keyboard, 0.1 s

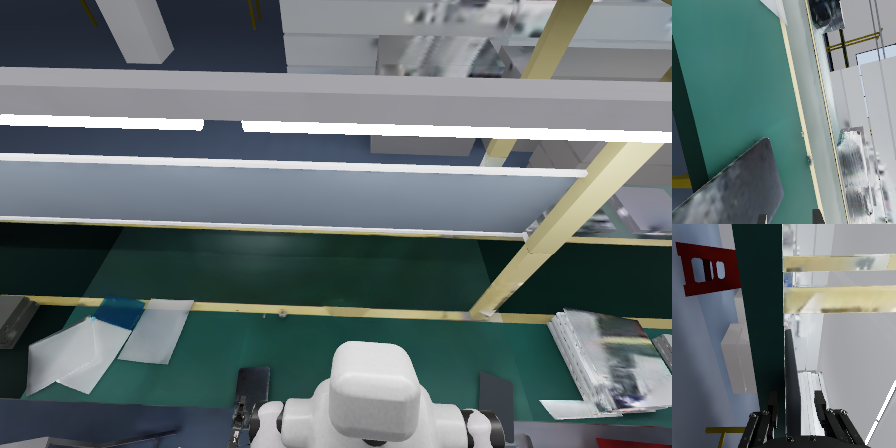R 513 1234 123, 30 0 95, 0 -100 0, 35. L -300 1159 173, -3 37 93, 19 -91 37, 44. Camera 1245, 0 78 63, 100 0 0

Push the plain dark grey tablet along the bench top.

R> a2 r1 s8 L> d6 f5 s12 i2 q3 l1 x1
